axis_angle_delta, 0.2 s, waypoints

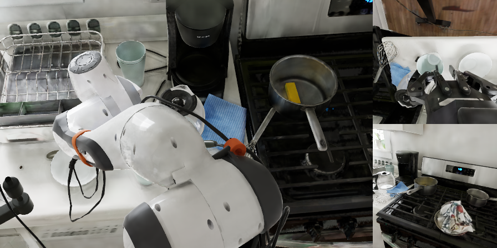R 441 240 134, 2 -13 -99, -16 98 -13, 40. Camera -202 42 1183, 58 4 -82, 7 -100 0

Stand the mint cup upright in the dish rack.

position: -0.3 -0.3 -1.0; rotation: 0.64 -0.72 -0.26 0.3; gripper: 4.0
